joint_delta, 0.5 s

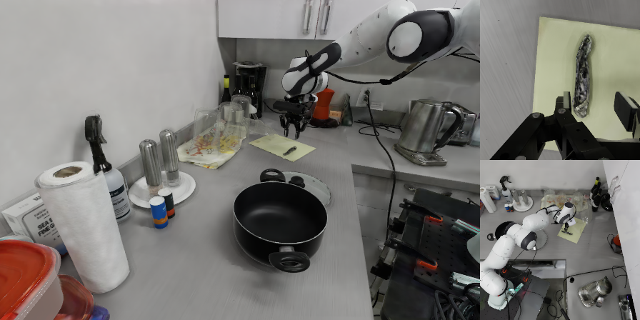R joints -18 56 -7 -69 6 125 63, 699 -286 85, -1 0 -100, 100 3 -1, 48. Camera 238 655 501, 56 -68 -47, -77 -64 2

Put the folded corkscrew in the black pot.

R493573502528510549500501
